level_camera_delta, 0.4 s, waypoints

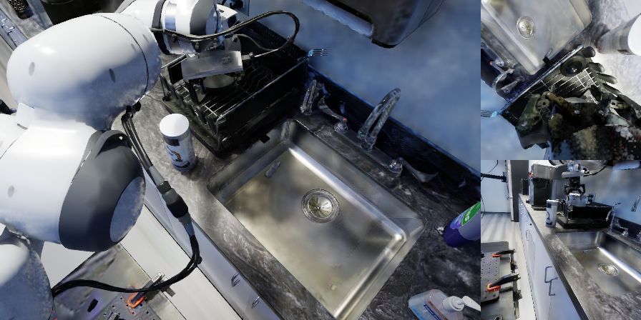R -51 608 630, 15 99 7, -99 15 -7, 83. Camera 798, 0 84 54, 100 -1 0

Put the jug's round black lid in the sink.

R505612514497496499501
